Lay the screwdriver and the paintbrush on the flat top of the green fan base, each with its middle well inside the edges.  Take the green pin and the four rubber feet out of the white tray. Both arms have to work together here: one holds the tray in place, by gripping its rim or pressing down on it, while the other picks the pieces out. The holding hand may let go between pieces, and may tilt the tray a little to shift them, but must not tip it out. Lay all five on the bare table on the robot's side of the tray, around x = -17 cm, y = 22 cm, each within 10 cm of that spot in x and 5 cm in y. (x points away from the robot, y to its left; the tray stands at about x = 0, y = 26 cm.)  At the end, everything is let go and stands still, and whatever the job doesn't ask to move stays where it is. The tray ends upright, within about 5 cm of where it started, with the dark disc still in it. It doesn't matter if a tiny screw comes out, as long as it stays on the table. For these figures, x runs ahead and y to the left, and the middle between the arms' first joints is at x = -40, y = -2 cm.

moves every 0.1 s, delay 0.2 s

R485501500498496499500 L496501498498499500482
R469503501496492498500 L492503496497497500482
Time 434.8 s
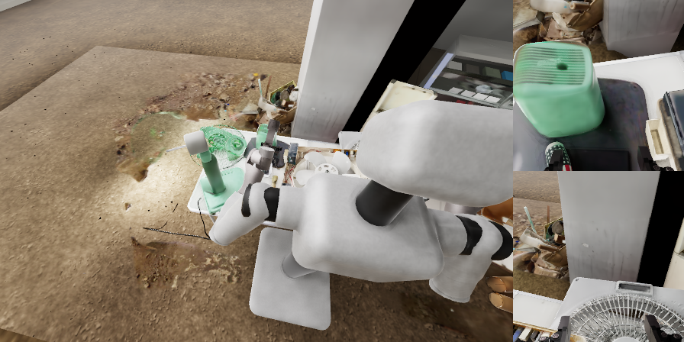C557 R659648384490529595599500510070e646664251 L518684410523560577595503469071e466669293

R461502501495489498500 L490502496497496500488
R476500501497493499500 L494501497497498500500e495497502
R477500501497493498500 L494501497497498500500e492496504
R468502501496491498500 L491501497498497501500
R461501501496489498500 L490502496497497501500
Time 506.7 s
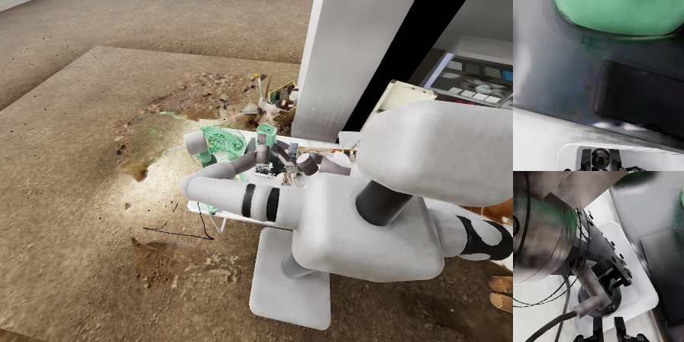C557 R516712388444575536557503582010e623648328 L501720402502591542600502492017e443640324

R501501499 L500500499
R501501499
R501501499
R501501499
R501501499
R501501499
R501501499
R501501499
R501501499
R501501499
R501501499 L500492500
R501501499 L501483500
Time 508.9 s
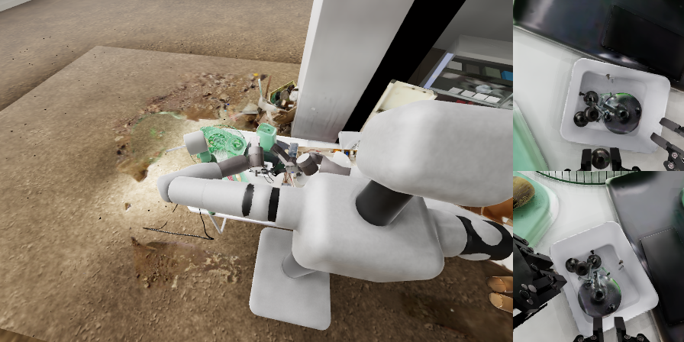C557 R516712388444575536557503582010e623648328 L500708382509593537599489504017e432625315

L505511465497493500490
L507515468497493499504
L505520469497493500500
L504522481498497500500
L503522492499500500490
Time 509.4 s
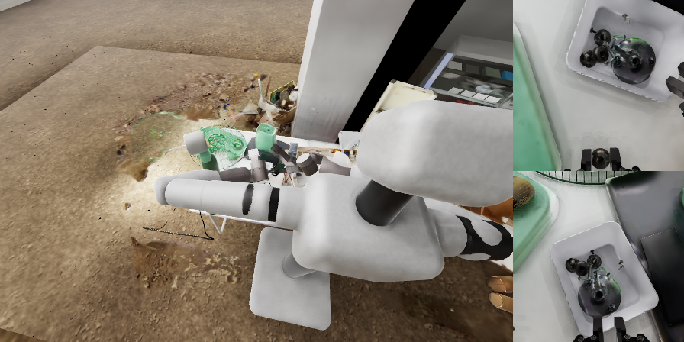C557 R516712388444575536557503582010e623648328 L501714366505594534598488518017e431624312

L500514499500500500514
L500506499499499500508
L499501501500499500505
L500499502
L500499502
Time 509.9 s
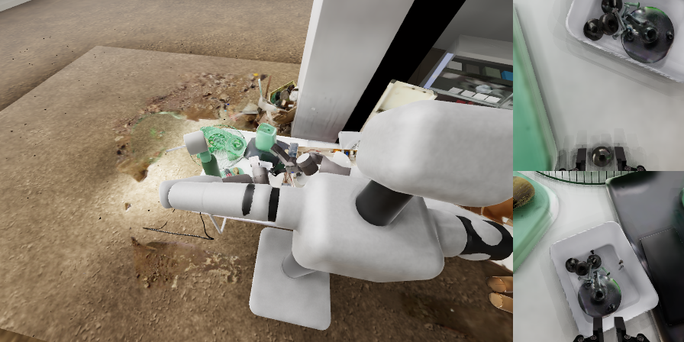C557 R516712388444575536557503582010e623648328 L502721362505595532597488520025e433628311

L500499502
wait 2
L500485504
L500470506
L499471521502505500500
L497481532504509500500
L493486537504508500500
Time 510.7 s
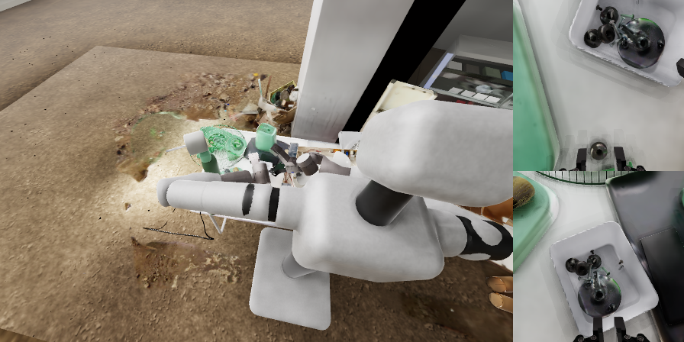C557 R516712388444575536557503582010e623648328 L502714364505595531598488519025e432625312

L492489537503508502500
L493490539503509503500
L496491538504509503500
L497494524503505502500
L501499520501505507500
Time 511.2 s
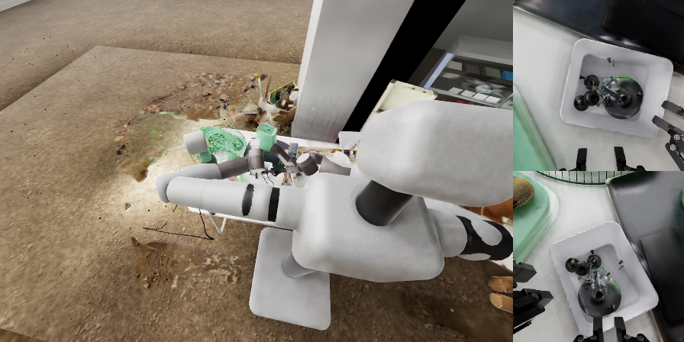C557 R516712388444575536557503582010e623648328 L499708381508593535600491501025e432624315

L503502522500507513500
L506501518500505509500
L505508510500503505500
L501514506500502504500
L501515503499502504500
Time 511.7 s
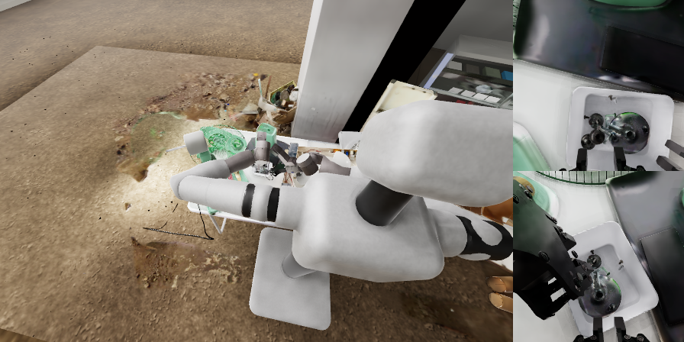C557 R516712388444575536557503582010e623648328 L499708391498593537600505492025e438633321

L500508502
L500507500
L499507499
L500509497e499496503
L500510498e499496504
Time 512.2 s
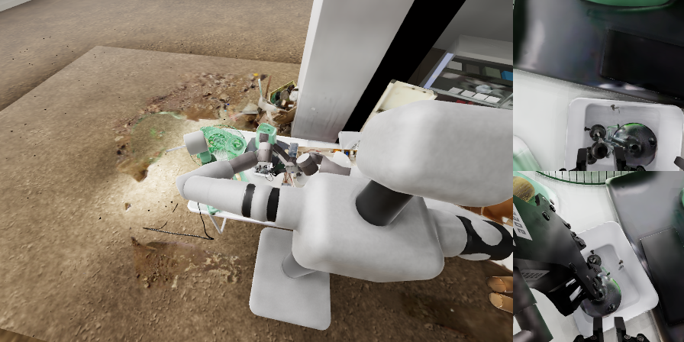C557 R516712388444575536557503582010e623648328 L499713393495593537599509490025e441636323

L498508500
L498508499
L499505499
L500504498
L500502498
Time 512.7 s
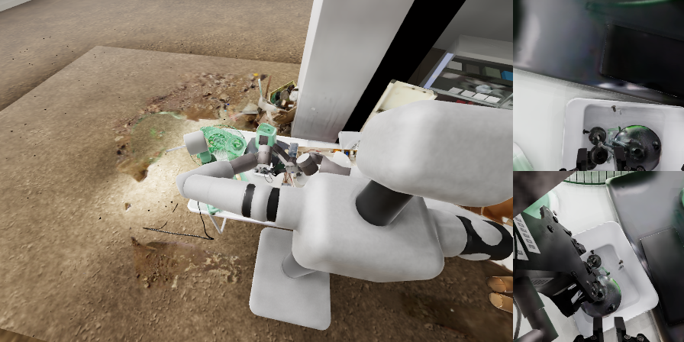C557 R516712388444575536557503582010e623648328 L499716393495593537599509490025e441636324

L500502498
L500501498
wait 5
L500502500500501502500
L500504500500502504500
L501504500500501503500
L500502501
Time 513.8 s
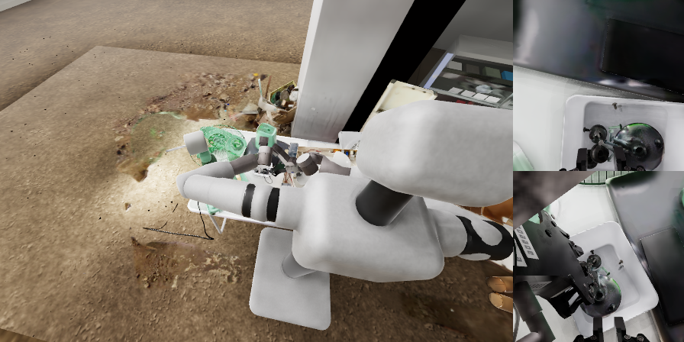C557 R516712388444575536557503582010e623648328 L499718392494593536599511489025e441636324

L499502502
L500502501
L500503500
L500503500e499495503
L500503500e499494504
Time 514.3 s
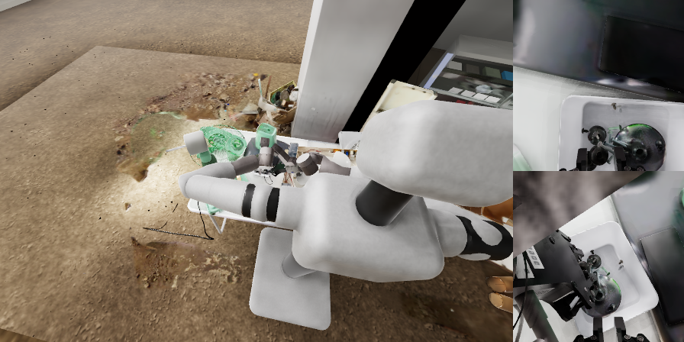C557 R516712388444575536557503582010e623648328 L499719392492593537599513489025e442637324

L500500500
hold
hold
hold
L501500503
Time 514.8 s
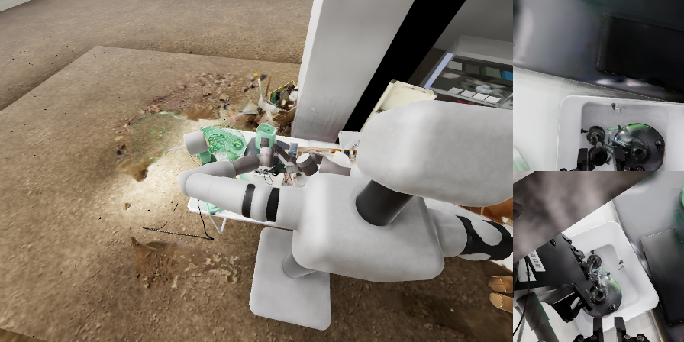C557 R516712388444575536557503582010e623648328 L499719392492593537599513489023e442636325

L501500505
L501500507
L502500507
L502500507
L502500507
L502499505
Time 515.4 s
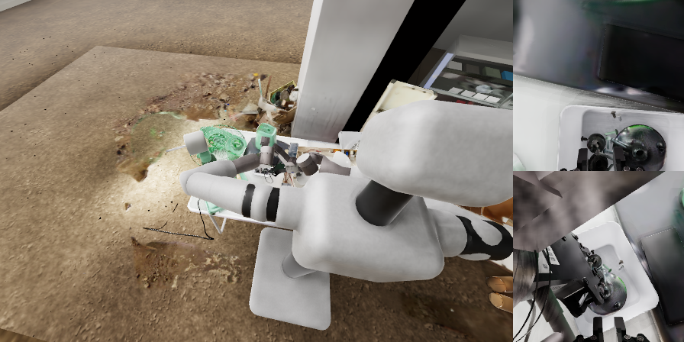C557 R516712388444575536557503582010e623648328 L499719394492593536598513489023e443636327

L502497502
L501497498
L500497495e496492501
L498498494e495491500
L499498498
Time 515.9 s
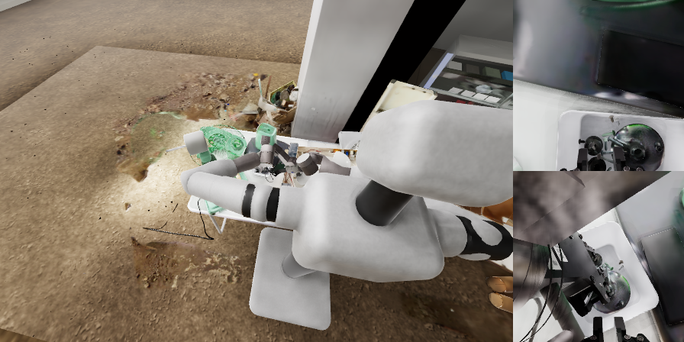C557 R516712388444575536557503582010e623648328 L500719395492593536599513489023e443636327

L500499498
L500499497
L500499497
hold
hold
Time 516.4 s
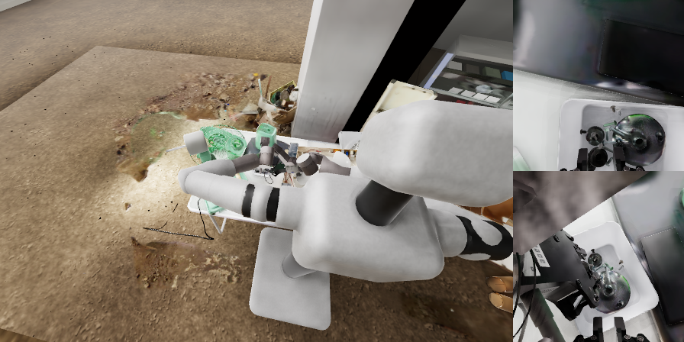C557 R516712388444575536557503582010e623648328 L499718393492593536599513489023e442634327

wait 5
L499501501501500499500
L499501501
L499502500
L500503500
L500504500
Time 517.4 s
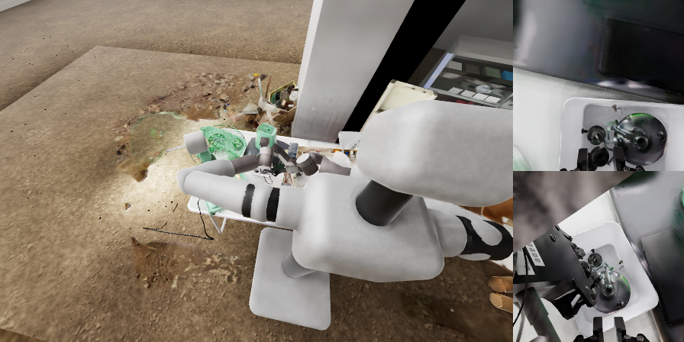C557 R516712388444575536557503582010e623648328 L499719393493593537599512489023e441634326

L500504499
L501504499
L501504499
L500504499
L500505499
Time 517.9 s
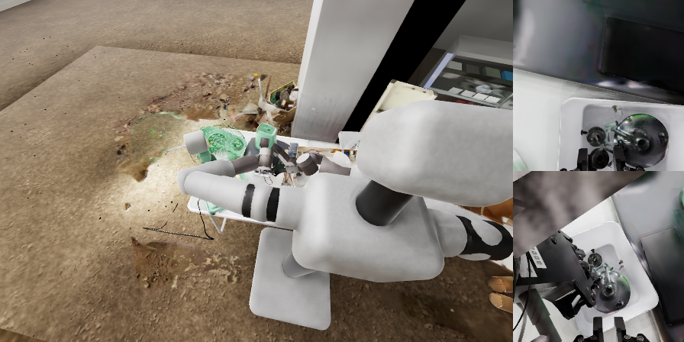C557 R516712388444575536557503582010e623648328 L499720393493592538599512489023e442634326

L500500500
hold
hold
hold
hold
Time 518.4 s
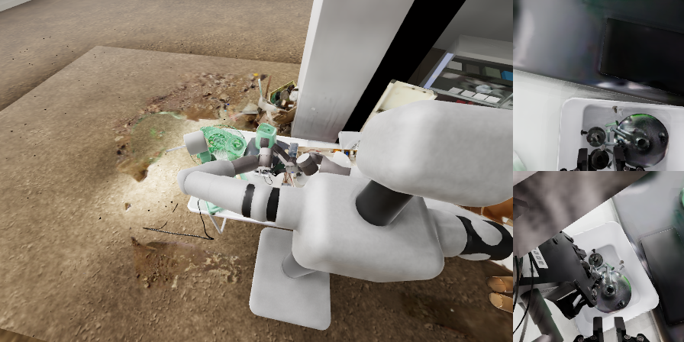C557 R516712388444575536557503582010e623648328 L499720393493592538599512489023e442634326

L500501500501500500486
L500501500501500500486
L501501499500500500491
L501500499500500500493
L501500500500500500493
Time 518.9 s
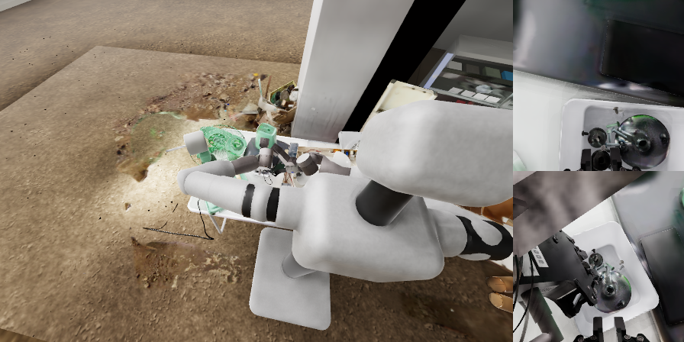C557 R516712388444575536557503582010e623648328 L499720393493592538599512489017e442634326

R501501499 L501500500500500500493
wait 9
L501492503500500498490
L502484506499500496490
L500471507500500495490
L499464506501499495490
L498473493502496491490
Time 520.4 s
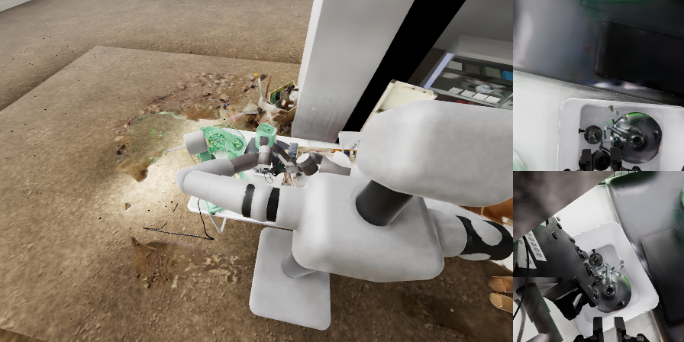C557 R516712388444575536557503582010e623648328 L500716393496593536599508489017e440632326

L496485481502493486490
L499498468499491489490
L503503465498490494490
L509504469498493495490
L511507471498494498490
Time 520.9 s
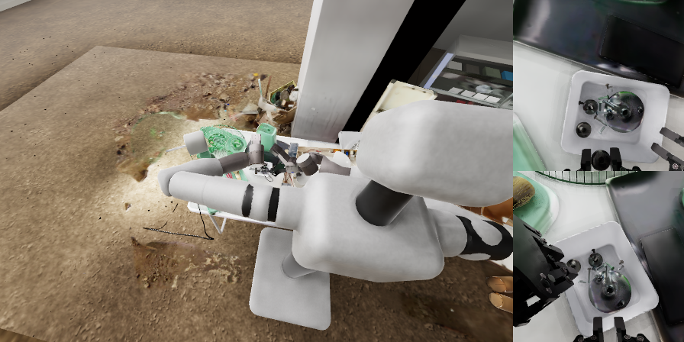C557 R516712388444575536557503582010e623648328 L500708385509593537600490501017e433623319

L514509470497492500490
L518510469497493499490
L517514473497494499490
L515519475497494500490
L510521484498497500490
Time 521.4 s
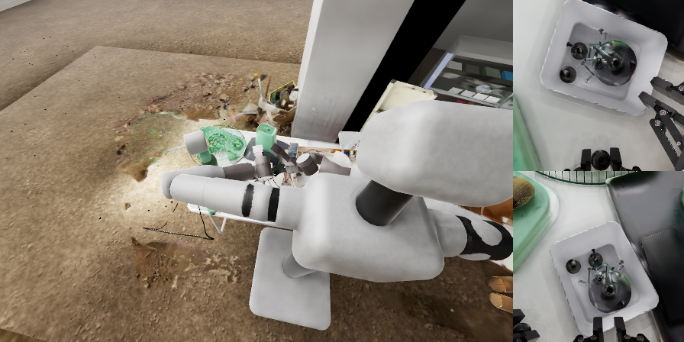C557 R516712388444575536557503582010e623648328 L506712371506594534598488515017e434626318

L503522493
L498513500500500500514
L499505500500499500508
L499500501501500500505
hold
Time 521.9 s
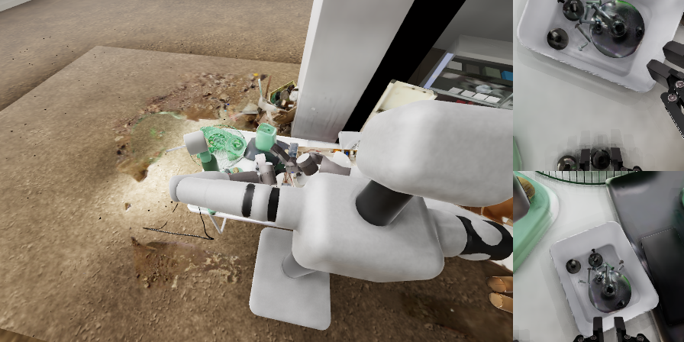C557 R516712388444575536557503582010e623648328 L509721365506595532597488519022e437632318

hold
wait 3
L500485503
L500471505
L494472519502503500489
L487480529504507500489
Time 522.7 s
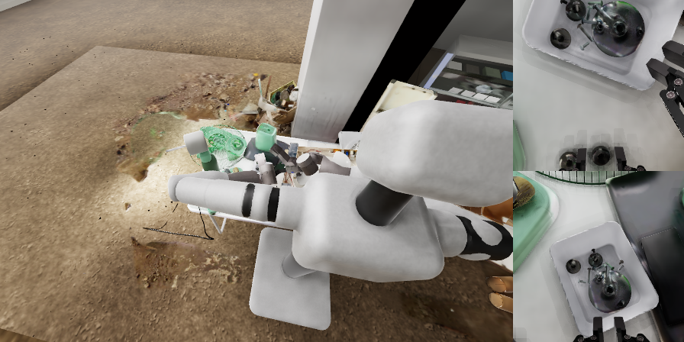C557 R516712388444575536557503582010e623648328 L509719365505595532597488519025e436631318

L483486530504506501492
L482490530503507501500
L482491532503509501500
L480492532503508502500
L486495530501511503500
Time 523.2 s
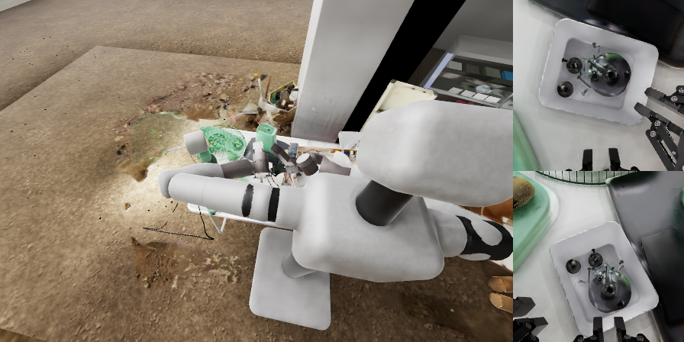C557 R516712388444575536557503582010e623648328 L504710377510593534599487505014e433623318

L491498529498514505500
L498502525497514506500
L503504522496514506500
L503510513497510504500
L501513508499505502500
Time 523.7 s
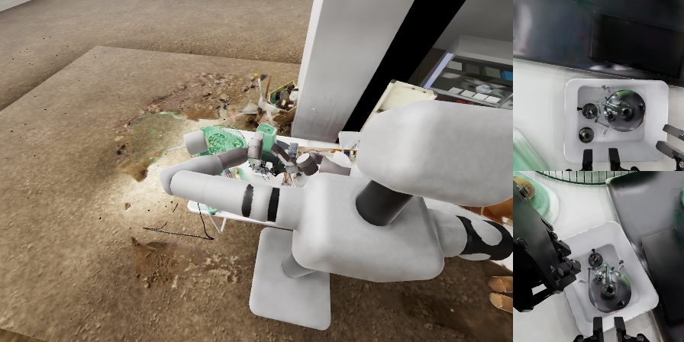C557 R516712388444575536557503582010e623648328 L499709389510595529598495481014e434623321

L500514502499502502500
L500508501
L499507500
L499508500
L499509499
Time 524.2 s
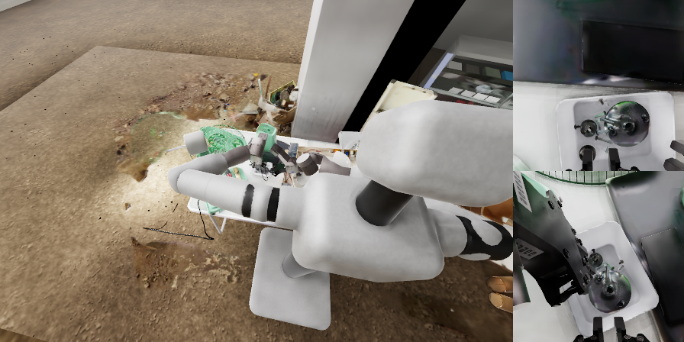C557 R516712388444575536557503582010e623648328 L500714392509596527597499474014e437628324

L499508499
L499508499
L500508499
L500505499
L500503500
